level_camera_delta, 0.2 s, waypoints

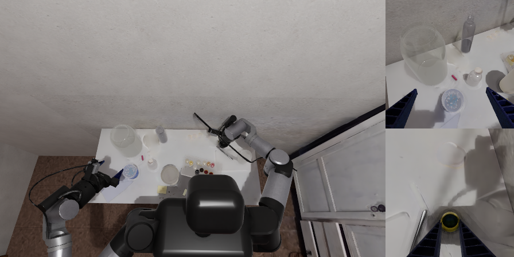R 182 1195 420, -24 97 9, 35 0 94, 26. L -386 917 201, 31 58 75, 92 0 -39, 103. Camera 1208, 0 92 40, 100 0 0

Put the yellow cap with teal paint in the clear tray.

R500500500500500501490 L500500500500500500501
